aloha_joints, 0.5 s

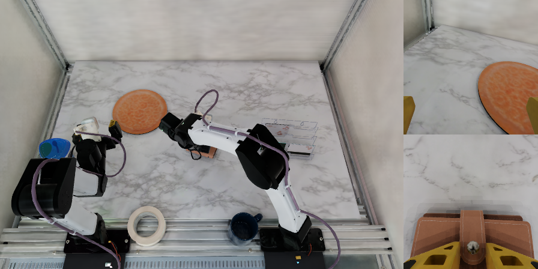R joints 52 125 94 -55 31 67, 336 -27 42, 44 -28 -85, -34 -93 13, 20. L joints 2 89 11 68 -9 -9, 363 338 107, 97 18 -18, 20 -97 13, 93. Camera -164 -6 944, 51 -2 -86, -1 -100 1
[0.041, 1.555, 0.193, 1.188, -0.161, -0.149, 1.00, 0.915, 2.173, 1.644, -0.963, 0.546, 1.166, 0.22]

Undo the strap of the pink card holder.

[0.041, 1.555, 0.193, 1.188, -0.161, -0.149, 1.00, 0.911, 1.969, 1.381, -0.645, 0.262, 0.663, 0.08]
